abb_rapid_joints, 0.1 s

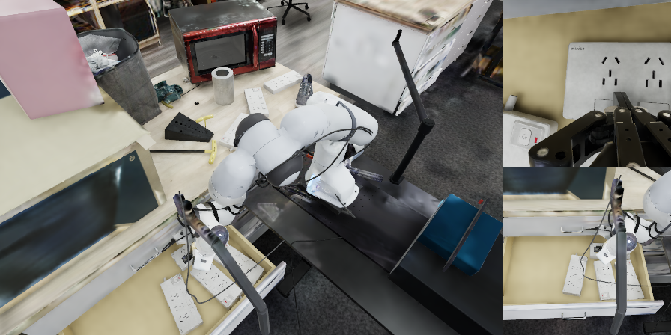R joints 89 66 -20 -100 -77 174 -19, 555 -222 -266, 17 -46 -87, -98 1 -19, 0. Camera 760 334 921, -47 -46 -76, -70 71 0
MoveAbsJ [88.9,66.5,-20.4,-100.3,-76.5,173.6,-19.4], vmax, fine, tool0;
g_MoveTo 0.1;

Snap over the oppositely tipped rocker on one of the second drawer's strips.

MoveAbsJ [88.7,66.2,-20.2,-100.3,-76.4,173.6,-20.0], vmax, fine, tool0;
g_MoveTo 0.0;
